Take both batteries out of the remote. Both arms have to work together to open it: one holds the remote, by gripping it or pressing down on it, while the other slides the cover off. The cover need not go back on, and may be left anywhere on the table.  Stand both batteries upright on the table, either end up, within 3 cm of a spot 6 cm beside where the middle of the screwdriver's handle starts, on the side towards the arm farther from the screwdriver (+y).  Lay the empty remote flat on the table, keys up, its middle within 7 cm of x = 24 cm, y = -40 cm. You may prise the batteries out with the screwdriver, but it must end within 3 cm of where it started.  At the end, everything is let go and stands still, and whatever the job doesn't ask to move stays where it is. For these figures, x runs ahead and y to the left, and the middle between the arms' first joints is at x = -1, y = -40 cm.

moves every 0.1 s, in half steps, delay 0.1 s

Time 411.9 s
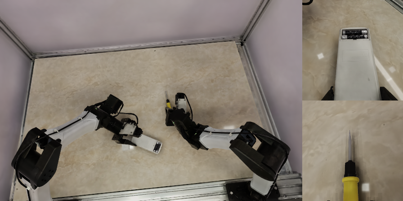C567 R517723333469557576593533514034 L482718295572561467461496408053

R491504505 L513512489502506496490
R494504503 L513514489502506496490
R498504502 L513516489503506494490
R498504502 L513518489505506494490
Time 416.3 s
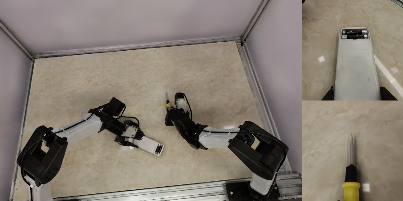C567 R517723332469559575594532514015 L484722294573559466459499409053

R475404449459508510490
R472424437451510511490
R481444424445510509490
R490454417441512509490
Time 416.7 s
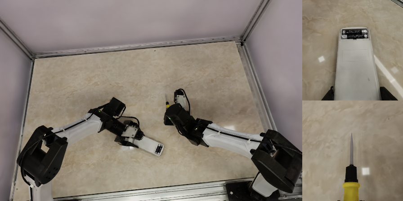C567 R515713326470571563594534506015 L484722294573559466459499409053

R490448417441514509490
R486438416443514511490
R482432418443514511490
R484432414443514511490
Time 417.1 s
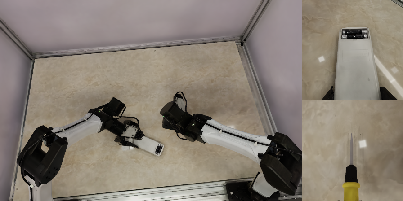C567 R514711315474587542594533492015 L484722294573559466459499409053

R486436412441514511490
R486442410441514509490
R486448408439512506490
R486452408439512504490
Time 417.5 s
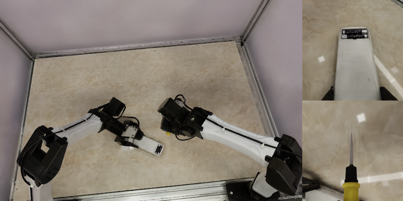C567 R512704305472594520592532478015 L484722294573559466459499409053

R486456408437512504490
R489458407436512502490
R487454406435512504490
R484450410439512504490
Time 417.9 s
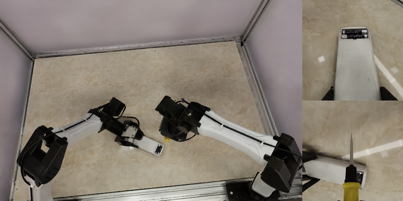C567 R510701295472596495591525466015 L484722294573559466459499409053

R489456427453510504490
R488456433457508504490
R487458441460508502490
R485458446462508502490
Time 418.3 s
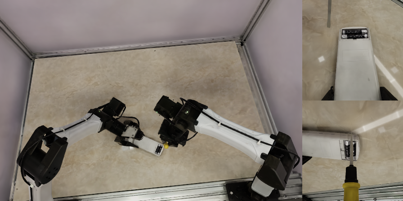C567 R509698286471593476590517459015 L484722294573559466459499409053

R484462456470508503490
R485468466476506498490
R482474476480504494490
R480478482485504493490
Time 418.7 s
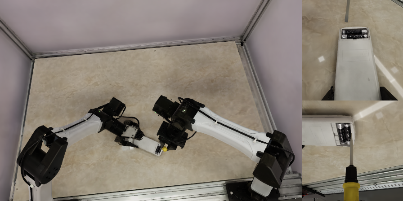C567 R508697282471589465589511455015 L484722294573559466459499409053

R481482484487504491490
R485482485487504489490
R483480486489504487490
R489478489491504491490
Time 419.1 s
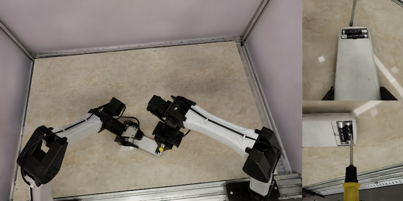C567 R505698282476589462589505455015 L484722294573559466459499409053

R495478486493504493490
R503474484494504495490
R501472488496504498490
R499472488
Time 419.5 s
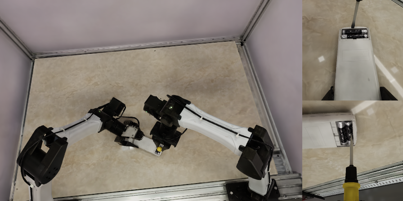C567 R504699281479589460589501455015 L484722294573559466459499409053

R497472490
R497474490
R499480492
R501488494
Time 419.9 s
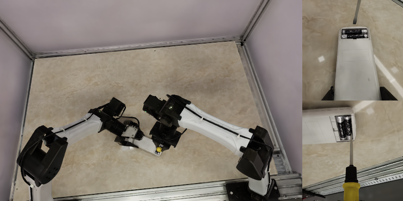C567 R504697281479589459589500454015 L484722294573559466459499409053

R500492498
R498492500
R496492500
R498494502
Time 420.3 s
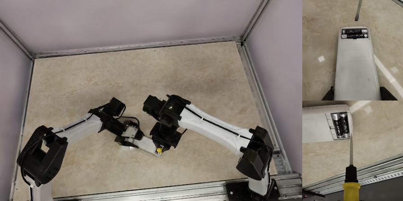C567 R504696280480589458588498453015 L484722294573559466459499409053

R498494502
R498496502
R500496502
R500496502
R498496502
R498496502
R500496502
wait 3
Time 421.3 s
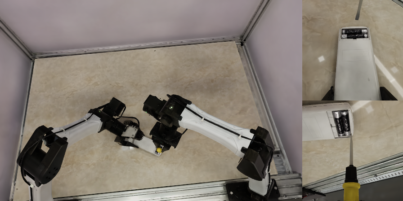C567 R504695280479589459588499453015 L484723294573559466459499409053

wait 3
R496508502
R494514501498500498490
R494516501
R494522499496498496490
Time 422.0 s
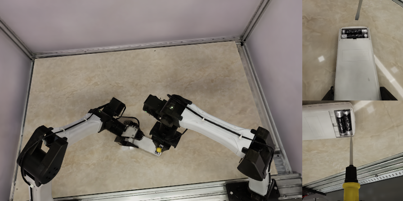C567 R504695280478589459588500453015 L484723294573559466459499409053

R490526499494498495490
R490530499495498493490
R492530497495498493490
R496532496495498491490
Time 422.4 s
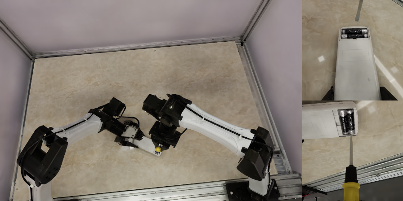C567 R503695281477588459588501453015 L484723294573559466459499409053

R496528496495498493490
R496528496495498493490
R496526496495498493490
R498528496495498493490
R498524496497498494490
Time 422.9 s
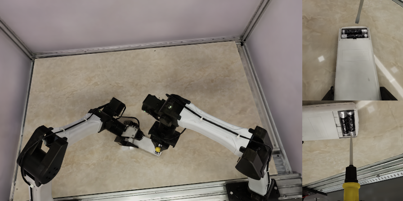C567 R503696281478588459588500453015 L484723294573559466459499409053

R500516496
R500504498
hold
hold
